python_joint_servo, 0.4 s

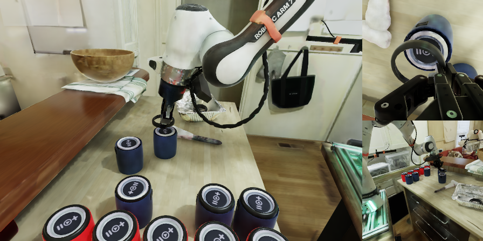R joints 9 26 4 -112 -22 150 1, 666 141 139, 27 -10 -96, -47 86 -22, 7. Camera 372 624 440, 38 -80 -45, -89 -45 4
arm.servo_j([0.161, 0.453, 0.074, -1.947, -0.384, 2.625, 0.010])
arm.gripper.move(0.007)

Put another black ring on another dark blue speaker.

arm.servo_j([0.184, 0.447, 0.051, -1.986, -0.408, 2.675, 0.077])
arm.gripper.move(0.000)
